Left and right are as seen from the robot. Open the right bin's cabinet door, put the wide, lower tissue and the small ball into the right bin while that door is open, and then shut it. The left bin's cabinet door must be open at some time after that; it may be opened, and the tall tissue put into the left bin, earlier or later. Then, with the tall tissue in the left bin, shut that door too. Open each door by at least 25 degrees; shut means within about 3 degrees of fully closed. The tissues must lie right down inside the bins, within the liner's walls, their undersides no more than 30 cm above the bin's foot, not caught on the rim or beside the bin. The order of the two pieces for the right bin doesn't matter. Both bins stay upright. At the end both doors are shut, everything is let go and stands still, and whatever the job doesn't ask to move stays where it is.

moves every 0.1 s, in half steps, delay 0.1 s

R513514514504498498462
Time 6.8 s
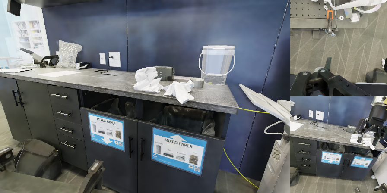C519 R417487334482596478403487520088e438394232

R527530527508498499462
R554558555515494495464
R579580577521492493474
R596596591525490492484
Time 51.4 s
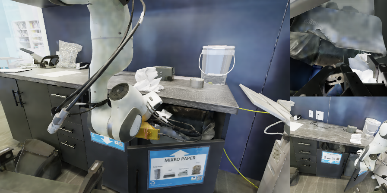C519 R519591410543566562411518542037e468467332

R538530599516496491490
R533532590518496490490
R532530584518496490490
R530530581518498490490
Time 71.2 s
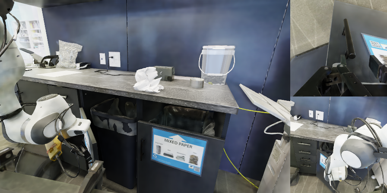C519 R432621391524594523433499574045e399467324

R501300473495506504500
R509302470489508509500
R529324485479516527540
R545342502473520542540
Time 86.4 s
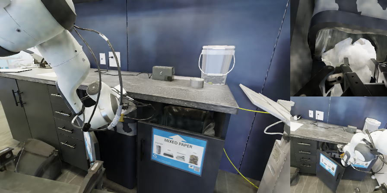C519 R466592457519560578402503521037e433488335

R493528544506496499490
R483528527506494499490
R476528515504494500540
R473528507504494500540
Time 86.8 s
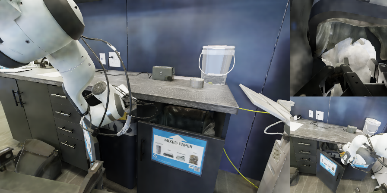C519 R467593462519558579402503521041e437494334

R476528504504496500540
R477526503502496499540
R478524501502496499534
R480518500502496499525
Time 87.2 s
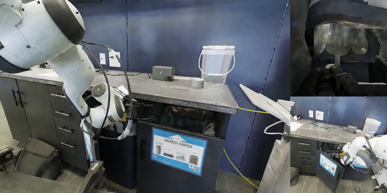C519 R466595462518558580402503520072e437496333

R486508502503498501516
R490500502501500502507
R496496502
R503494501
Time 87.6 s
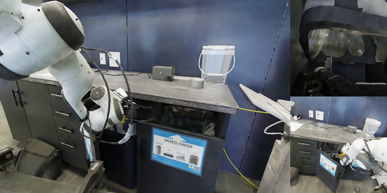C519 R464597463517557580402503519088e437499332

R504496498
R503498497
hold
hold
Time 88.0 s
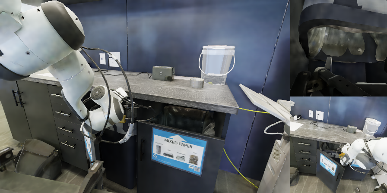C519 R464596463517557581402502519088e437499332

hold
hold
hold
hold
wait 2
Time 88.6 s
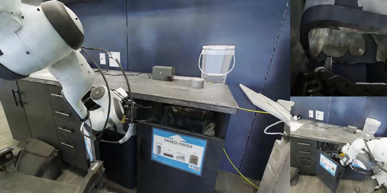C519 R465596463517557580402503520088e436499332

hold
hold
hold
hold
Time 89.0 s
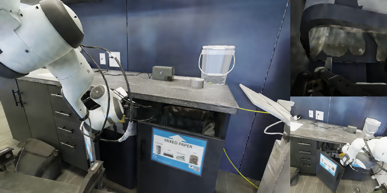C519 R465596463518557580402503520088e436498333

hold
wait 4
R495502485500498500500
R488504466
R477504447497496499500
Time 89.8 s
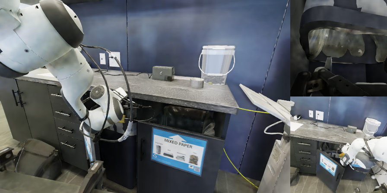C519 R464597461517558579402503519088e435497333

R464502433496494500500
R446496421494490501500
R432488414490488502500
R409478406486486504500e453390512
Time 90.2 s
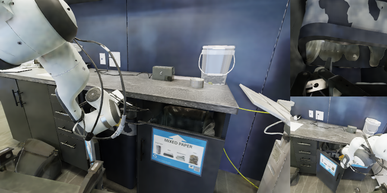C519 R455599451512562578401502514088e430489334

R393472403482484503500e451376508
R378468394475496507460
R373466387468506507460
R372468376463522510460
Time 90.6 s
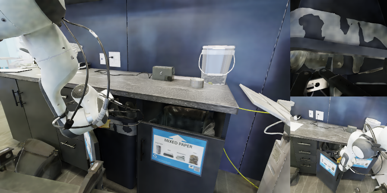C519 R435598438506571570401497511071e419474333

R379472371458534509460
R386474373458540509460
R397476377458542509460
R431496395464540507460
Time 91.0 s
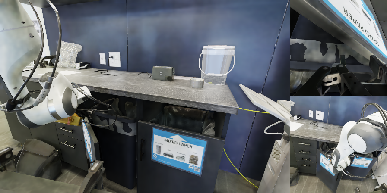C519 R412597420511585551404496527032e404460326

R464514417471536504463
R512550447480532500473
R541580469486526497482
R562582497494520496492
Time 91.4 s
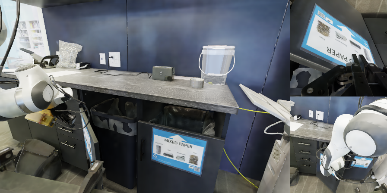C519 R407603407515592537408499540000e396457321

R567578519498516496500
R570556542503512497500
R570536555506508498500
R566520561508506499500
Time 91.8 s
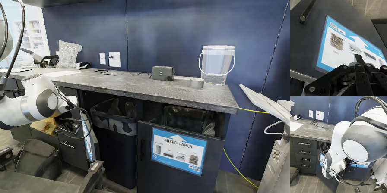C519 R415610407518592534410501543000e398462323

R561512561508504499500
R562508563510500498500
R565508564510496498500
R578510575513490494500
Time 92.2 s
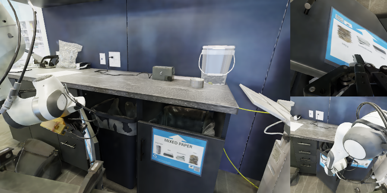C519 R422610412519592535411501545000e404464327

R589510586515486495500
R603508602521482493500
R610508609524480494500
R611508622525478493500
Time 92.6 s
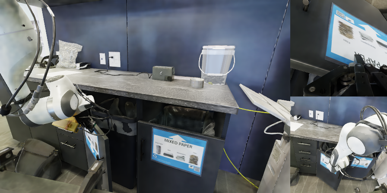C519 R432611419518590540408501539000e412467331

R608508630527476493500
R599508629525476493500
R589508625525478493500
R570510607524484494500
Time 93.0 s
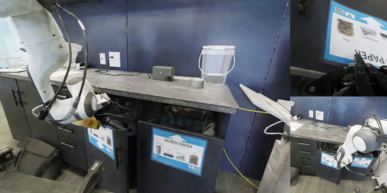C519 R446610434515586548404501529000e425473335

R554512590520488496500
R539514575518492497500
R529514566514494498500
R521514550512496497500
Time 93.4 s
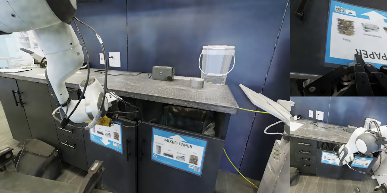C519 R452610444514583554403500525000e432479336

R520514535509496496500
R517514525507496497500
R517514519506496498500
R518512516506498498500
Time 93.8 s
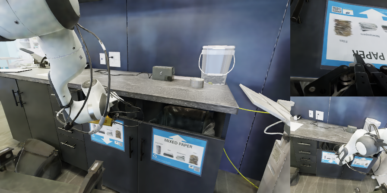C519 R452610446513582555403499525000e434483336

R520510515
R517508514
R510504513
R503500512
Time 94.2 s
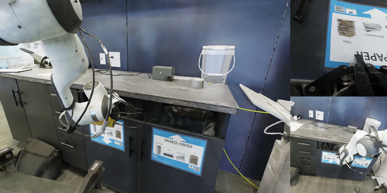C519 R454612447514582556403500524000e435485336

R497496508
R496494506
R498492505
R500492504
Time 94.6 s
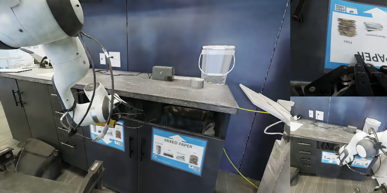C519 R454613447514581556403500524000e435486336

R500490504
R490484482498500501540
R483478461496500500540
R473460422489498500540
R467446384481496502540
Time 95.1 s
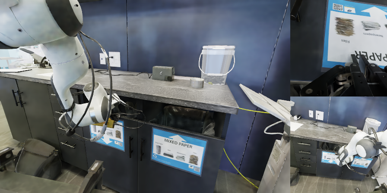C519 R452611446513581558403499523021e434482336

R465416354473490503540
R463392335467484504540
R468368324463480505540
R471354317461476506540
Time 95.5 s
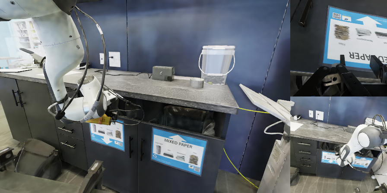C519 R449601434510585552402501517057e434465335

R473358318461476506531
R474366319461476506522
R477392340467480504513
R477416362471482504500
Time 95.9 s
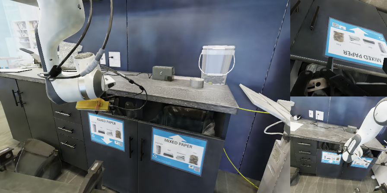C519 R446581417503591542400501506088e440439329

R484448392477488501500
R485474415481492502500
R489488435486496502500
R491496445487496501500
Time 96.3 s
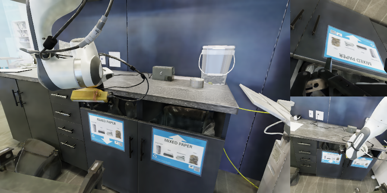C519 R445577411501592539400500503088e443430325

R492498451489498500500
R493496453489498500500
R494494461491498500500
R497492473494500501500
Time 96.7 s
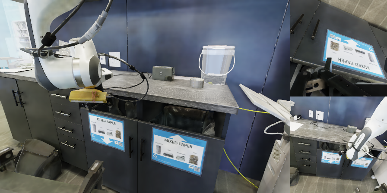C519 R444577407501593536400501501088e443428324

R498492486
R499496494
hold
R499504503
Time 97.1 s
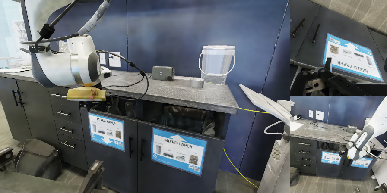C519 R444576404501594534400500501088e444426323

R500506504
R501506506
R501506506
R501506506
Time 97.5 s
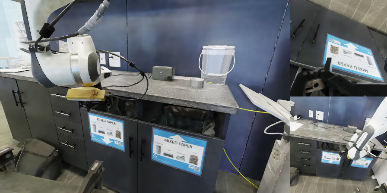C519 R444576404501594534400500501088e444426323

R501506506
R501506506
R501506506
R501504506
R500504504
R500504504
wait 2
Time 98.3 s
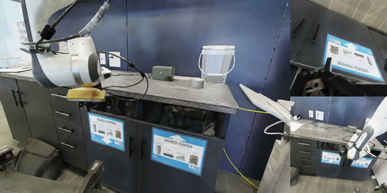C519 R444576405501594534400500501088e444427323

hold
hold
hold
hold
